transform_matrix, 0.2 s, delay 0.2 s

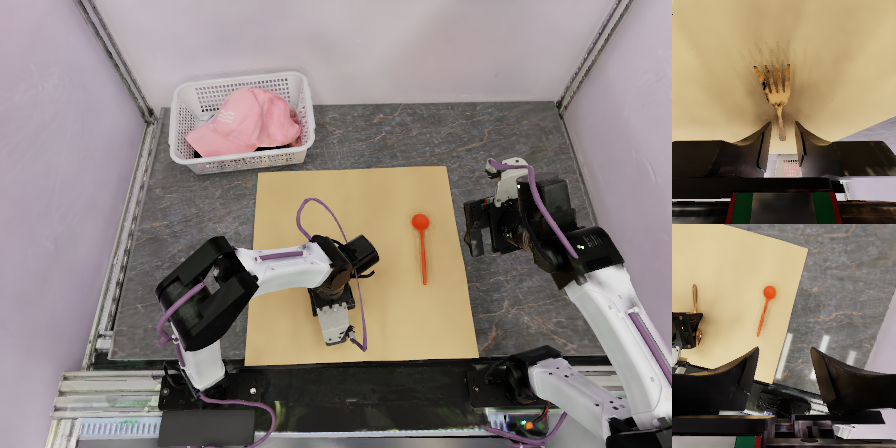R 251 -234 211, 67 19 -72, 28 -96 1, 81. L 232 79 15, 12 6 -99, -23 97 3, 36. Camera -140 38 963, 48 2 -88, -1 -100 -2
right matrix: 0.689 0.277 0.669 0.251 0.203 -0.961 0.189 -0.234 0.696 0.006 -0.718 0.211; gripper: 0.081
left matrix: -0.965 -0.233 0.123 0.232 -0.228 0.972 0.057 0.079 -0.133 0.027 -0.991 0.015; gripper: 0.036

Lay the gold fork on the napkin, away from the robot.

right matrix: 0.689 0.277 0.669 0.251 0.203 -0.961 0.189 -0.234 0.695 0.006 -0.719 0.211; gripper: 0.082
left matrix: -0.962 -0.241 0.129 0.233 -0.237 0.970 0.044 0.076 -0.136 0.012 -0.991 0.014; gripper: 0.034
